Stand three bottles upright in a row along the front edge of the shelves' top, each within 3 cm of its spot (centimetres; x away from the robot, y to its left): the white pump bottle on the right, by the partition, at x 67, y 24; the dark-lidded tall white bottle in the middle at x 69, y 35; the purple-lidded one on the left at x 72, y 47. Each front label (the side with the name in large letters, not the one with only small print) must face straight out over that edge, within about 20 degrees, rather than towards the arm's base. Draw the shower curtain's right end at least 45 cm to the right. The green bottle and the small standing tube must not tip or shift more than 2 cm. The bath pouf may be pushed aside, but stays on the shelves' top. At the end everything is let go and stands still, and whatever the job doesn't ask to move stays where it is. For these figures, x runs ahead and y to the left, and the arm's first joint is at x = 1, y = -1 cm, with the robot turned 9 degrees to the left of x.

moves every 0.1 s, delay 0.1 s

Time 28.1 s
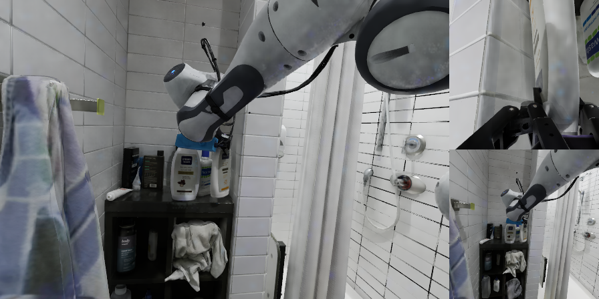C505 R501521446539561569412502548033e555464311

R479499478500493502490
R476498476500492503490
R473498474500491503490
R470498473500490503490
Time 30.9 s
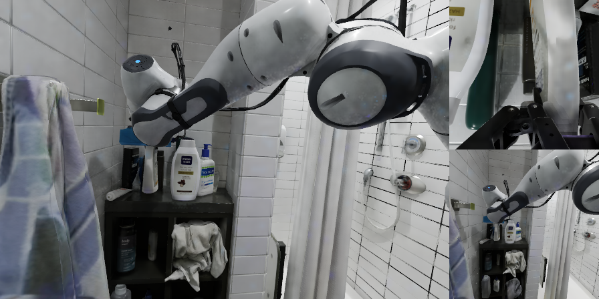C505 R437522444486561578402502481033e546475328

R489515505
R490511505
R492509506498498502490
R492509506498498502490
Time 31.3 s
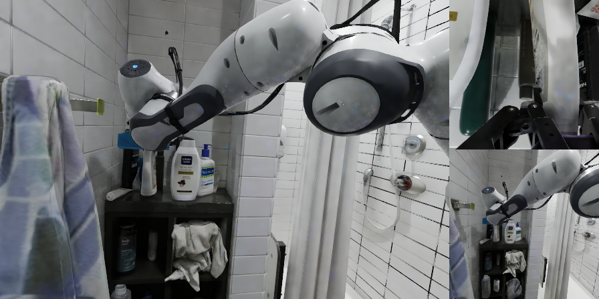C505 R436523443486561578402502481033e546477328

R493510506
R494509506
R495506504
R496503502
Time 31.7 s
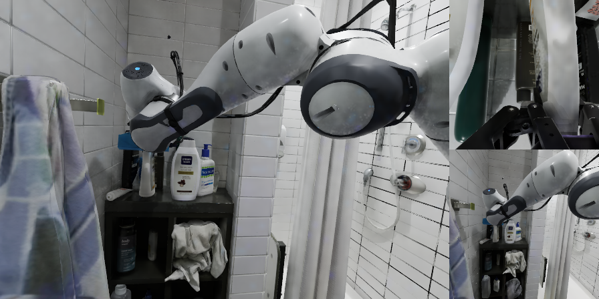C505 R435525445484562577402500480033e545478330

R498500499
R499499498
R501499498
hold
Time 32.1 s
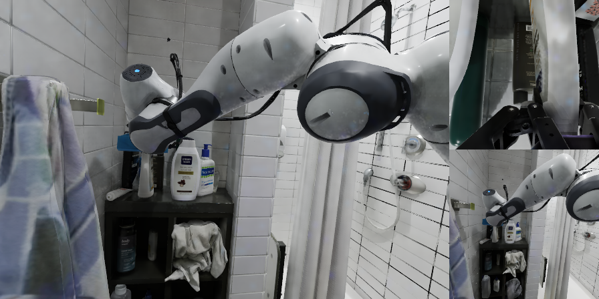C505 R434525445484562577402500479033e545479331

R502500499
R502500499
R502500499
R502500499
R502500499
R502500499
R502502499
R502504499
R502505499
R502506499
R501505499
R500504499
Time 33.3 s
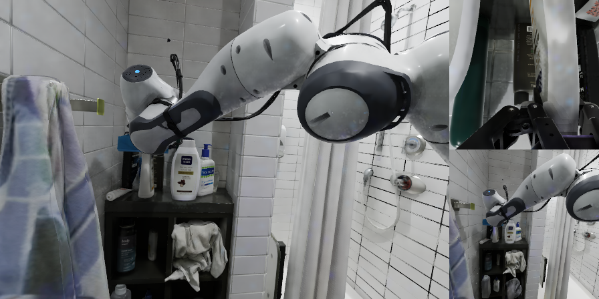C505 R434526445484562577402500479033e545479331

R500503498500500500527
R500502498500500500527
R500502498500500500527
R501502498500501500519
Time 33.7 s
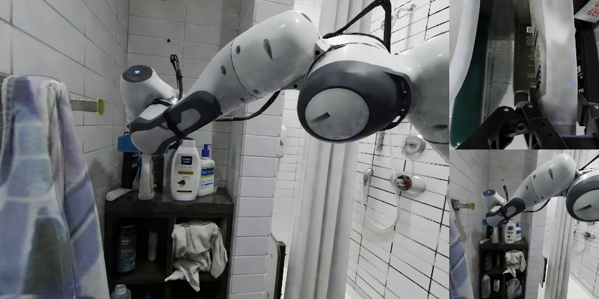C505 R434526445484562577402500479045e545479330

R502498493500501500510
R504493487
R507486480
R511480475500500500500
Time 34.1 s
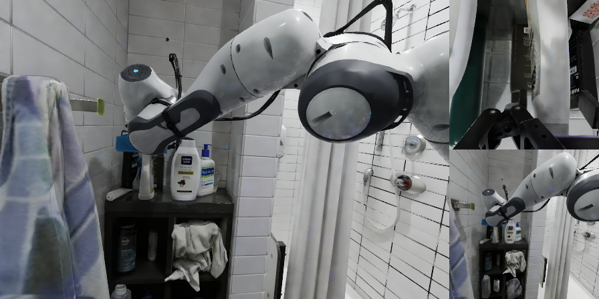C505 R433525443483562577402500478060e545478329

R514478476499497500500
R516479479498494500500
R516481486497487499522
R517484492496480498522
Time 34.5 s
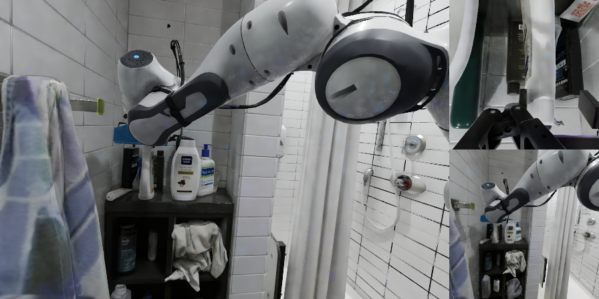C505 R434519437479561576404500474061e548472326

R516487496495474497518
R516488498494471497509
R514488499494472497500
R512488499495473497500
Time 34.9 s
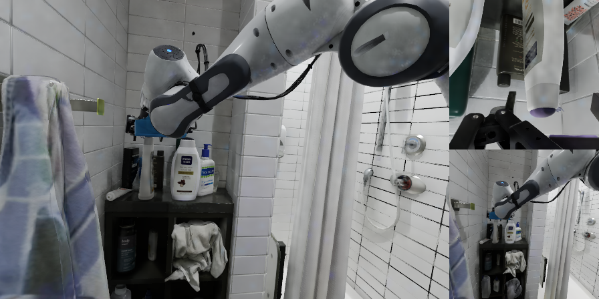C505 R436515437463564567413501451081e557463329

R510489498495475497500
R508491498496476498500
R507492500496477498500
R508493502497477498500
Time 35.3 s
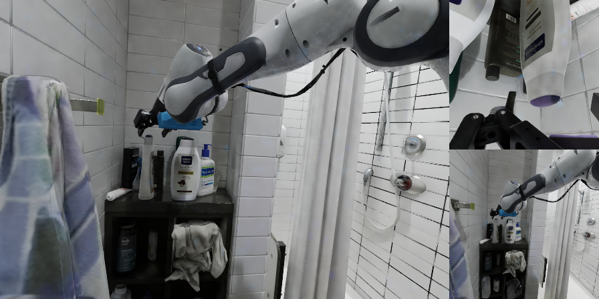C505 R438511438450568553428501431081e566457338

R508493503497477497500
R508494504498477497500
R508494505497476496500
R507493506497474495500
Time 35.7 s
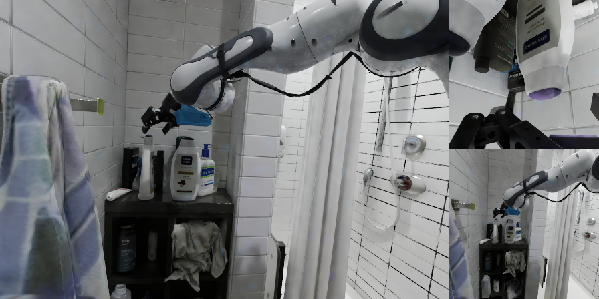C505 R440509439440570539446501416081e571456345

R507490508497472495500
R506489510497470495500
R504490512497472496500
R501492513497474496500
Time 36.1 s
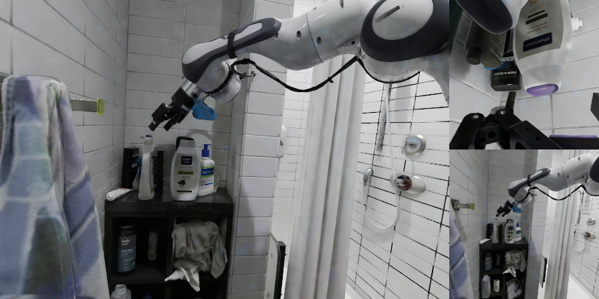C505 R443506439436574520472502404081e575456351

R498496513497478498500
R496497513497481498500
R495500511497487500500
R495501510498493501500
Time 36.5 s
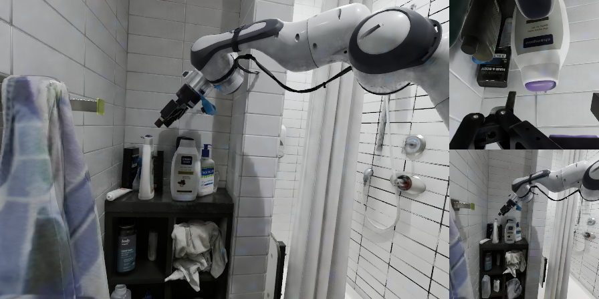C505 R444503440437577506494502400081e575460357

R496502508498496501500
R498502506497498500500
R500501505497499500500
R501501506497499500500
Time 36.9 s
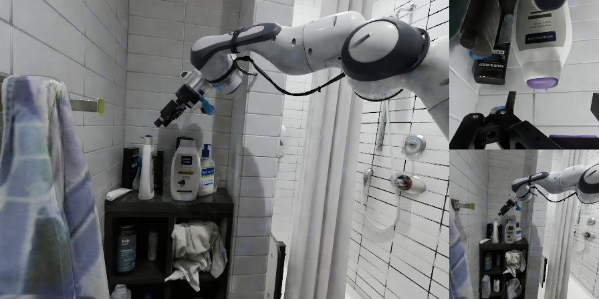C505 R443503441436577503498502400081e574463360

R501502506
R500502504
R500501502
hold
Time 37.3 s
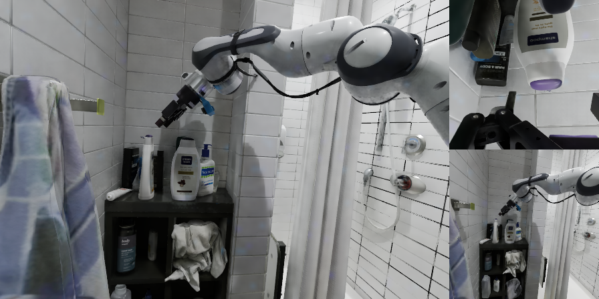C505 R443504443436577501498500400081e573465361

hold
hold
hold
hold
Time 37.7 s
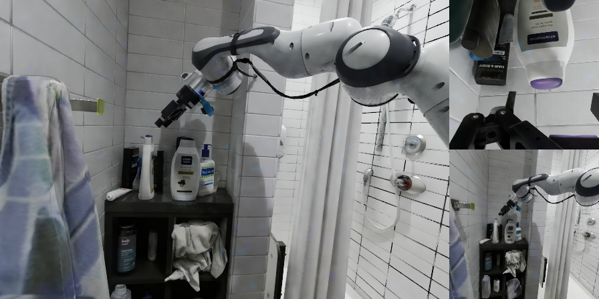C505 R443503443436577501499500400081e573465362

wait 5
R495508499
R490515499
R480526500
R472535500
R468534503
R468530506502502501500
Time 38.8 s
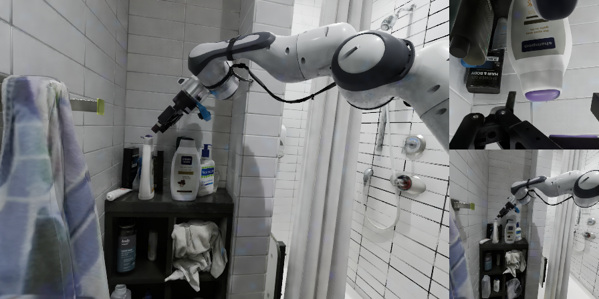C505 R440510441437577498500498400081e571468363

R472523509503502501500
R477517510504503501500
R483509511504503501500
R487504510503503501500
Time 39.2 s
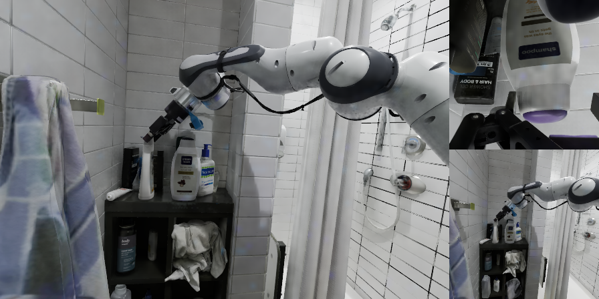C505 R434518440436577497501497400081e567473364

R490501509503503501500
R492500508503503500500
R493501507503503500500
R493501507503503500500
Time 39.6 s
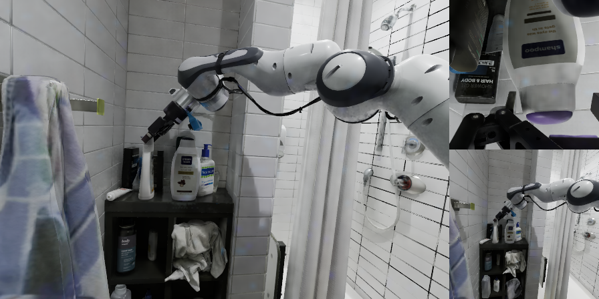C505 R433518441436577498501498400081e566475365

R493502506502503500460
R495502504501503500460
R497501503500502500460
R499500502500501500460
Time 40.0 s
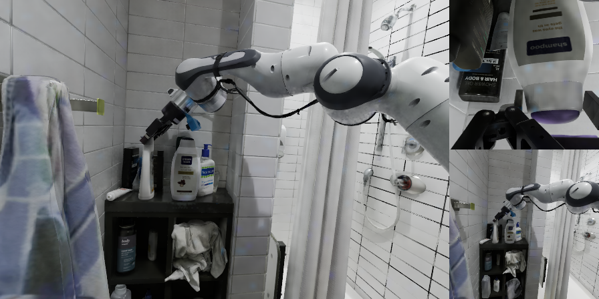C505 R431518443436577501499500400063e565476365

R501500500500500500460
R502500500500500499460
R502500499500500499460
hold
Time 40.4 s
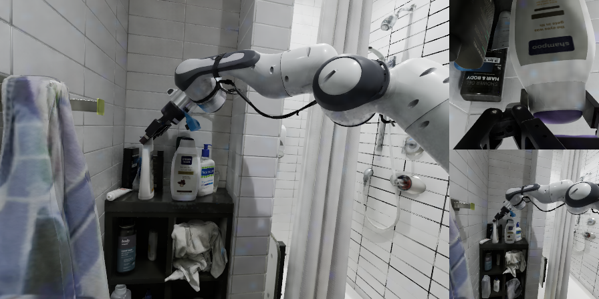C505 R431518443436576501498500400057e564477365

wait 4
R502500499
R502500499
R502501499
R502497499
R502493499
R502487499
R501482499
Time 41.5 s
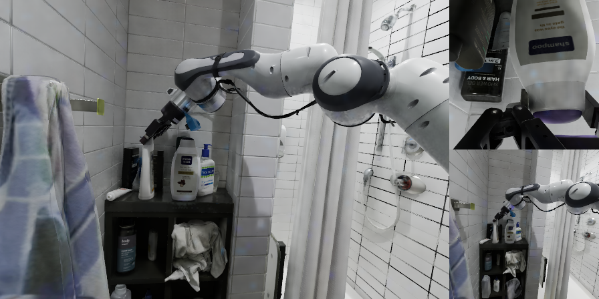C505 R431518443437577501498500400057e564477365

R500481499
R499482500
R498487500
R498490500
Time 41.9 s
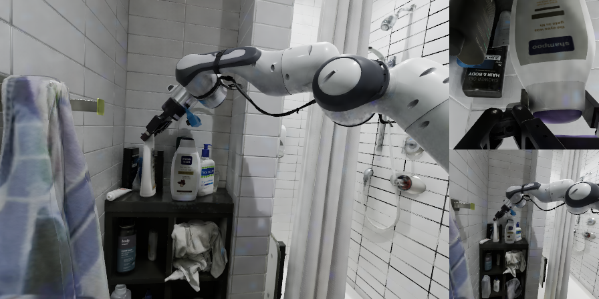C505 R432515443437578501498500400057e564477365

R498492500
R498493500
R498494500
R498494500
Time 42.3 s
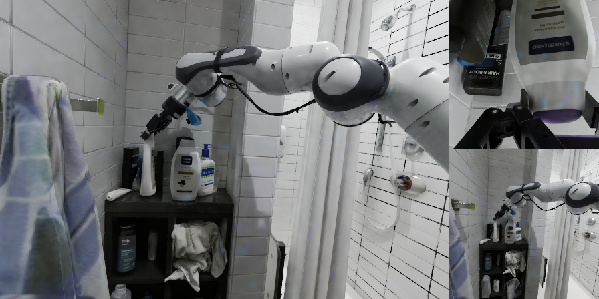C505 R432514443437578501498500400057e564477365

R498496500
R499498500
hold
hold
